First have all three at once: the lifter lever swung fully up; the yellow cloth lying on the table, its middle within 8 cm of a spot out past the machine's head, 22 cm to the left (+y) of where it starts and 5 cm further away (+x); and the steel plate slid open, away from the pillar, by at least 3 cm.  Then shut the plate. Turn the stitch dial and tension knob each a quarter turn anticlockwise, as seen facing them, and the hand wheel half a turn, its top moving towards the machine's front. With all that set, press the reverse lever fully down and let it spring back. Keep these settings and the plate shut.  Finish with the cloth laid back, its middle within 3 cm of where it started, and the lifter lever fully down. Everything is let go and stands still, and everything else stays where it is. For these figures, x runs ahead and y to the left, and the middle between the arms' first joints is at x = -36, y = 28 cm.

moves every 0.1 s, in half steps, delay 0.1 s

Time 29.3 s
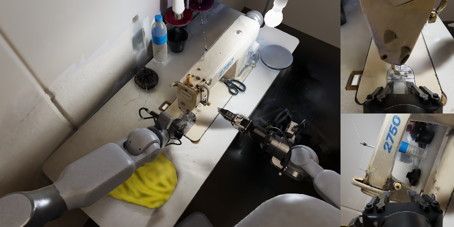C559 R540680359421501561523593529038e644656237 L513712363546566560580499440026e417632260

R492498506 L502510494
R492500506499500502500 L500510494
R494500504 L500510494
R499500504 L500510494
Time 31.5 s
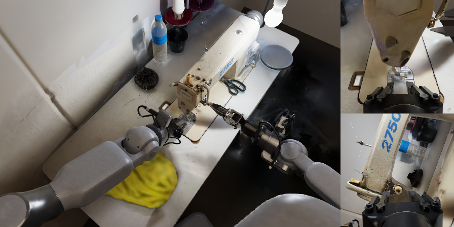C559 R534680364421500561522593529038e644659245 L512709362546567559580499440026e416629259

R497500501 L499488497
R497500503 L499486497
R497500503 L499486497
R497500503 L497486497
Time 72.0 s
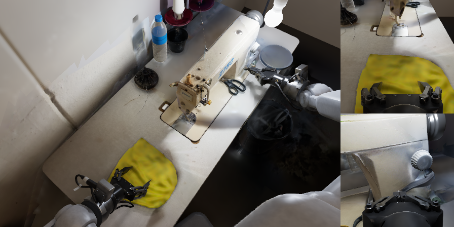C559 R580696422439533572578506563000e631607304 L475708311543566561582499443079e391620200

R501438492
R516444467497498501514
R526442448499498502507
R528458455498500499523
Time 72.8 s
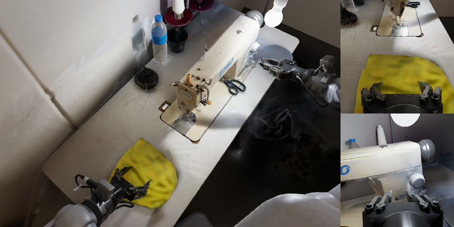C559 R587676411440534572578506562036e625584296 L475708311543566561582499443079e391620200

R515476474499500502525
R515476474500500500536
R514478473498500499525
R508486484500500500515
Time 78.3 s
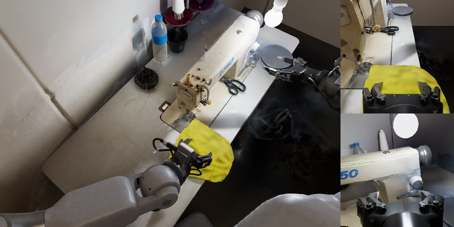C559 R592670405440534572578506562087e626579288 L525695333547562562581498441071e409633250

L434416543520508484482
L428418549520506486473
L424420550520504486481
L427416551520504484473
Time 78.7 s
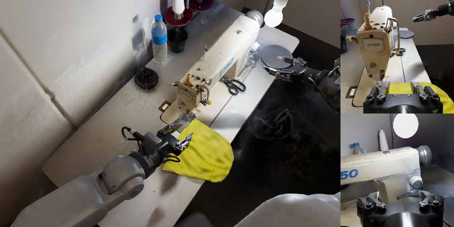C559 R592670405440534572578506562087e626579288 L512678341558547566576498435040e400629236

L425420552520504484482
L436420563520502484479
L445422574520500484487
L471442571515500486486e509534518
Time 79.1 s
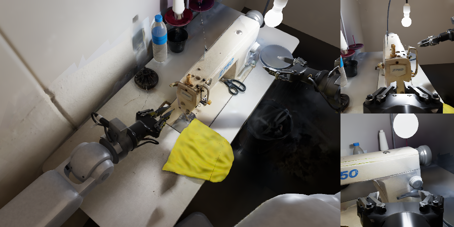C559 R592670405440534572578506562087e626579288 L500660352566529570573498432011e396629228

L488466559510498489492e514538528
L501478545508498490500
L500482538506498494500
L500488523
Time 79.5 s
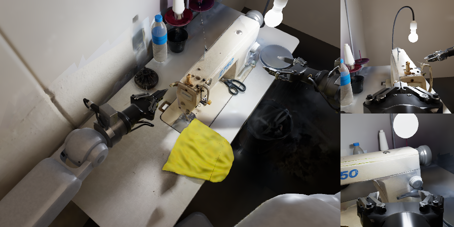C559 R592670405440534572578506562087e626579288 L498653363567518572573499432000e398634232

L504498518
L511502518
L511504517
L507504515
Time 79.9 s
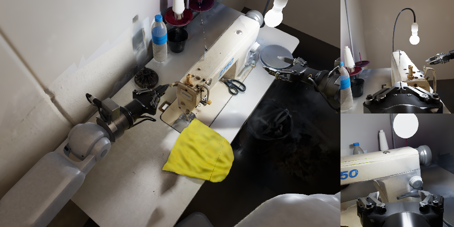C559 R592670405440534572578506562087e626579288 L500652366567517572573499432000e400634236

L506504515
L507504515
L507504515
L504504512e507514511
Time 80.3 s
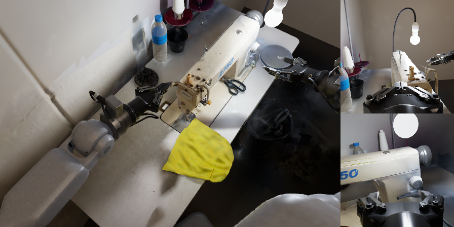C559 R592670405440534572578506562087e626579288 L502652369567517572573499432000e401635238

L502504507e504514506
L499502504
hold
L499502504
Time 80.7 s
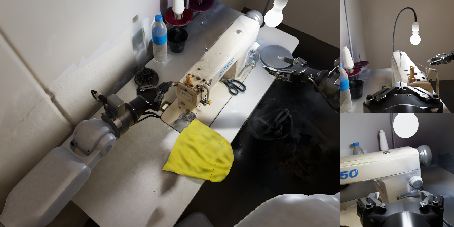C559 R592670405440534572578506562087e626579288 L502653369567517572573499432000e402636239

L499502504
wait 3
L500506500
L500512500
L498512499
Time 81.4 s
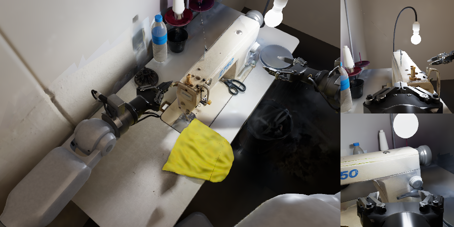C559 R592670405440534572578506562087e626579288 L502654370567517572573499432000e402637239

L498514499
L500516500
L501516498
L501516498
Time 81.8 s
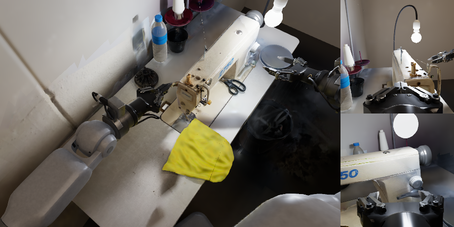C559 R592670405440534572578506562087e626579288 L502656370567517572574499432000e402638239

L499516497
L499516497
L499516497
L497516497
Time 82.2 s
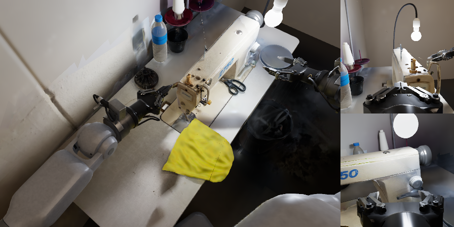C559 R592670405440534572578506562087e626579288 L502658370567517572574499432000e402639239

L497516497
L497516497
L497518497e499518496
L497518497e499518496
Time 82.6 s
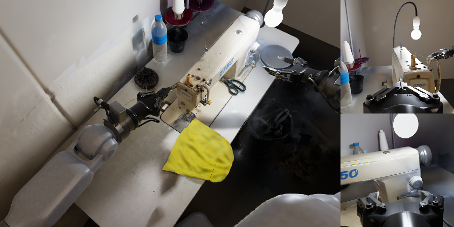C559 R592670405440534572578506562087e626579288 L502661369567517572573499432000e402640239

L499516497
L499514497
L499512497
L499516497
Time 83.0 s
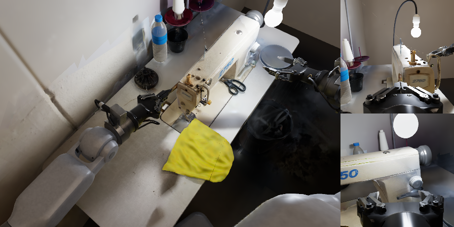C559 R592670405440534572578506562087e626579288 L501664369567517572573499432000e402643238

L498518499
L498516499
L500516500
L502516501
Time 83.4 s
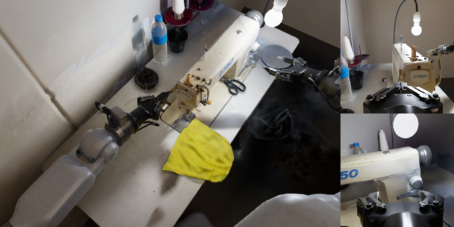C559 R592670405440534572578506562087e626579288 L501666369567517572574499432000e402644238

L504516499
L504516499
L506516502
L505514504
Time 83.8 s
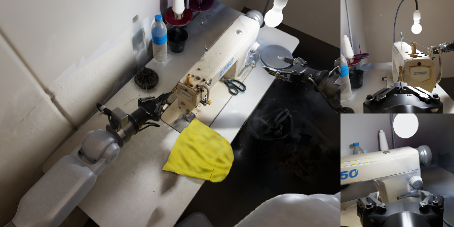C559 R592670405440534572578506562087e626579288 L501669370567517572574499432000e403645239

L505512504
L507512504
L506510502
L506506502
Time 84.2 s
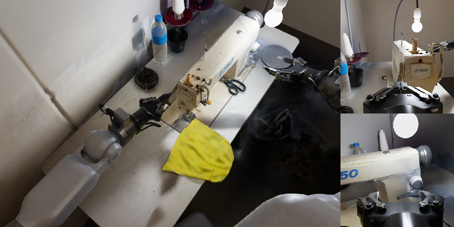C559 R592670405440534572578506562087e626579288 L502671371567517572574499432000e404646240

L505502504
L505502504
L503502503
L503502503
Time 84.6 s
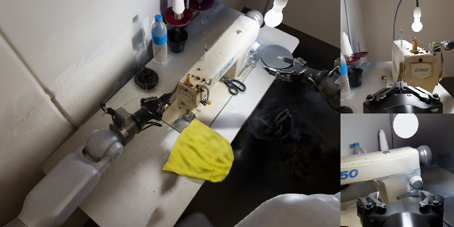C559 R592670405440534572578506562087e626579288 L503671372567517572574499432000e404646241

L504502501
L504502501
L506502502
L500500500
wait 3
L486496478500500500514
L471494456500500500508
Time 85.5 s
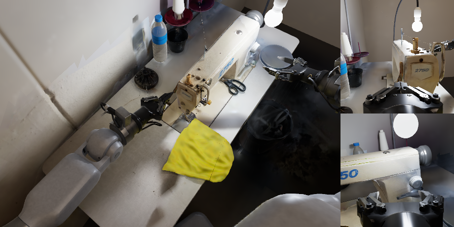C559 R592670405440534572578506562087e626579288 L502671371567517572573499432002e403646239

L469490454500500500524
L481486462500502500519
L486484466500502500534
L483484471500500500524e486504466
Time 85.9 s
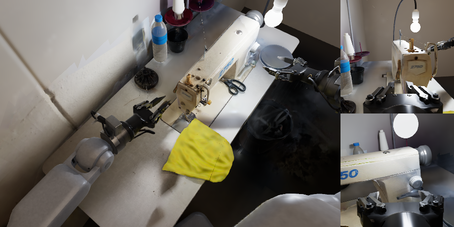C559 R592670405440534572578506562087e626579288 L497670364567518572574499432027e400645232

L486484472500500500534e488506468
L489488475501502498524
L493490478501502498514
L496494488
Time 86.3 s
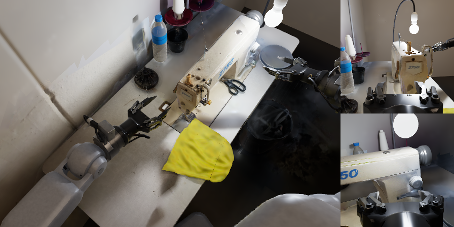C559 R592670405440534572578506562087e626579288 L494667359567518572574499432064e397645227

L498494489500500500521
L496494488500500500521
L492492487500500500514
L494490487
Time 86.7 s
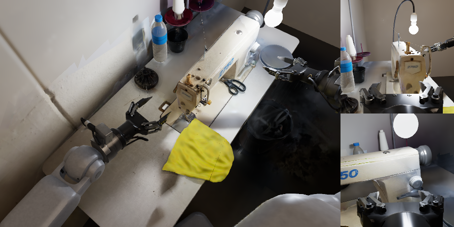C559 R592670405440534572578506562087e626579288 L492667357567518573574498433086e396644224

L494490487
L499494491
L501496496
L503496497
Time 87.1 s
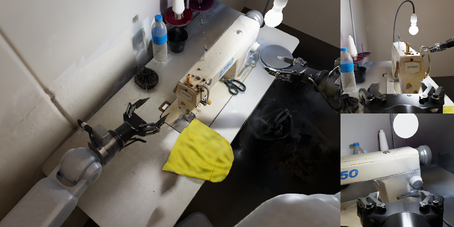C559 R592670405440534572578506562087e626579288 L491666355566518573574499433086e396644222

L501498496
L503496497
L501498498
hold
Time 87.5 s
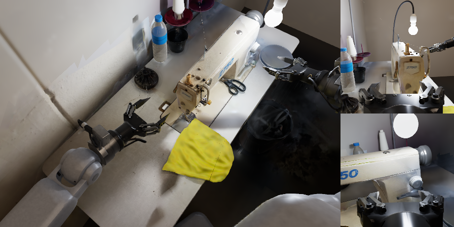C559 R592670405440534572578506562087e626579288 L492666355567518572574498433086e396644222

hold
hold
hold
hold
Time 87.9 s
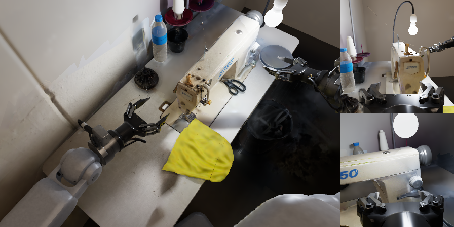C559 R592670405440534572578506562087e626579288 L492666355567518572574498432086e396644222

hold
hold
hold
hold
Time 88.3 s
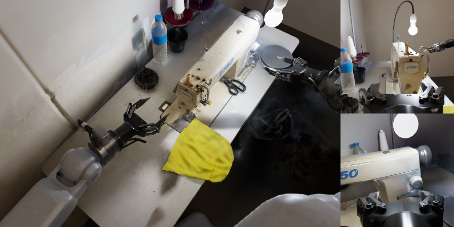C559 R592670405440534572578506562087e626579288 L492666355567518572574498432086e396644222

hold
hold
hold
hold
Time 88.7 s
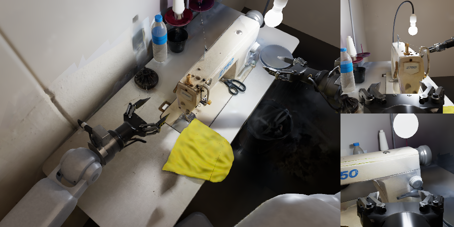C559 R592670405440534572578506562087e626579288 L492666355567518572574498432086e396644222

done
